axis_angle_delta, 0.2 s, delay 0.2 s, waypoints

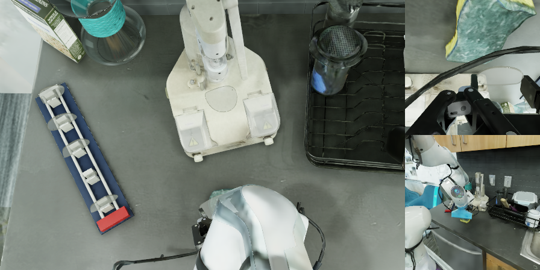R 453 48 77, 54 39 -74, -45 88 14, 57. Camera 323 -10 888, 31 11 -95, 3 -99 -10

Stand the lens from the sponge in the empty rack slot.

position: 0.7 4.5 2.0; rotation: 0.66 0.48 -0.58 20.8; gripper: 1.7
